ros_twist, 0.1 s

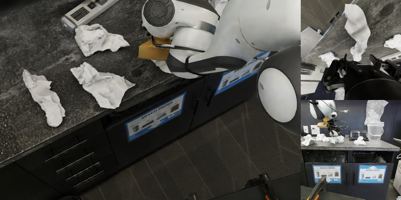R 728 91 93, 50 -21 -84, 38 93 -1, 89. Camera 104 291 865, 45 -11 -89, -23 -97 0

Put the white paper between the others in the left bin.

twist: {linear: {x: 0.000, y: 0.000, z: 0.000}, angular: {x: 0.00, y: 0.00, z: 0.00}}
gripper: {position: 0.089}
